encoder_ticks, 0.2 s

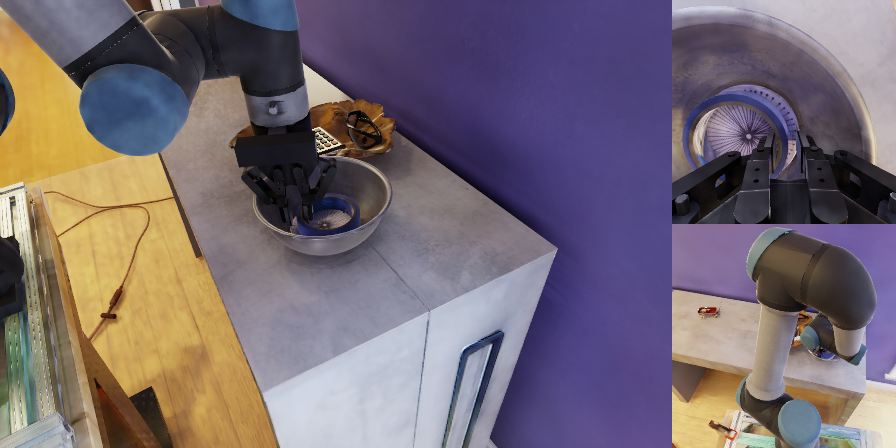R joints -207 -72 137 -156 -90 -267, 418 -65 44, 2 -1 -100, -87 50 -3, 19. Camera 223 -538 440, 37 67 -64, 85 -52 -6
-310,1224,3610,270,1024,-993,19

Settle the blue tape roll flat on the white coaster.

-310,1223,3613,274,1024,-993,18
